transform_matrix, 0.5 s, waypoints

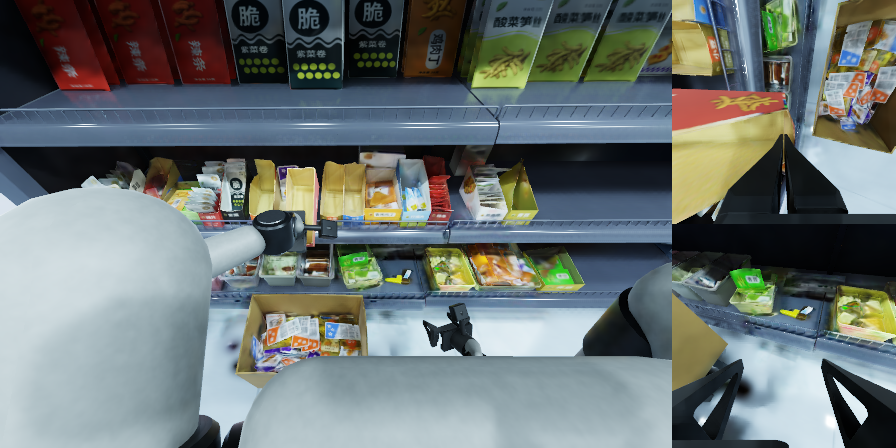R 421 -254 -187, 81 30 -50, 31 -95 -6, 90. L 510 175 99, 38 0 -92, -92 -2 -38, 1. Base. Camera 66 62 625, 70 1 -72, 1 -100 -1
right matrix: 0.490 0.314 0.813 0.421 0.104 -0.947 0.303 -0.254 0.865 -0.064 -0.497 -0.187; gripper: 0.090
left matrix: 0.015 -0.923 0.384 0.510 -1.000 -0.016 0.002 0.175 0.004 -0.384 -0.923 0.099; gripper: 0.001
base: 0.000 0.000 0.000

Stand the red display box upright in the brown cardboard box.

right matrix: 0.490 0.315 0.813 0.421 0.106 -0.947 0.303 -0.254 0.865 -0.062 -0.497 -0.187; gripper: 0.089
left matrix: 0.487 -0.785 0.383 0.403 -0.836 -0.546 -0.056 0.158 0.252 -0.293 -0.922 -0.006; gripper: 0.000
